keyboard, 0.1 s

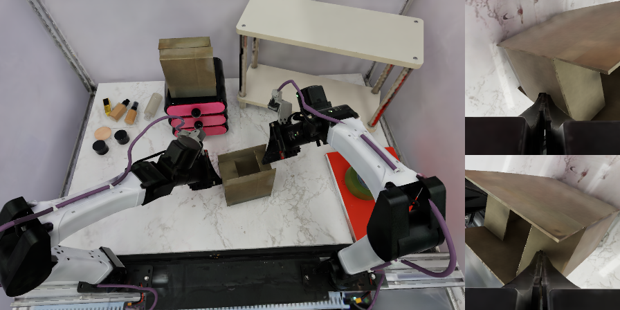R 76 681 387, -73 67 14, 64 60 48, 0. L -59 732 346, 53 70 47, 83 -55 -11, 0. Camera 858, -2 86 51, 100 2 0

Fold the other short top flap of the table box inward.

R> a1 f5 s1 L> a1 f1 s1
